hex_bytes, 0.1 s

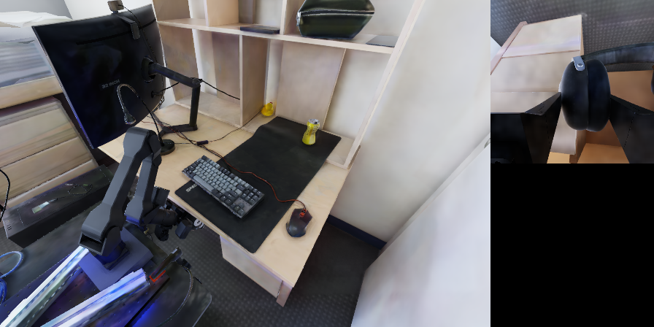R -245 736 487, 48 77 41, -70 7 71, 45. Camera 618, 0 65 76, 100 0 0

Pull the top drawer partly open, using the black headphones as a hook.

7FA8307F97B68077B3FA2
